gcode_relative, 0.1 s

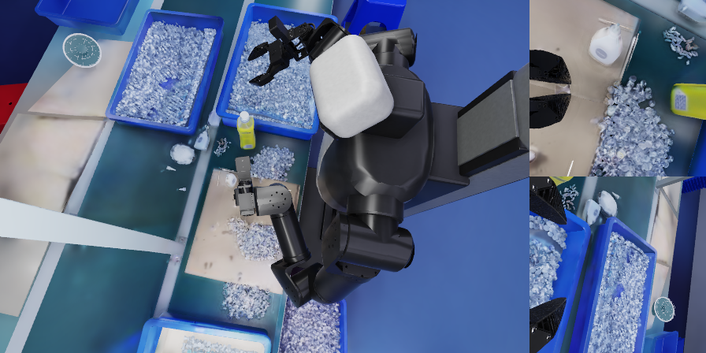R 381 -344 219, 80 19 -57, 25 -97 3, 92. L 305 56 42, 11 -33 -94, -95 -30 0, 12. Camera 192 299 1047, 6 -30 -95, -98 -19 0

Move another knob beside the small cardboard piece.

T2 G91 G1 X-6.9 Y-2.4 Z-0.9 A-0.2 B0.2 C0.2 S0.0
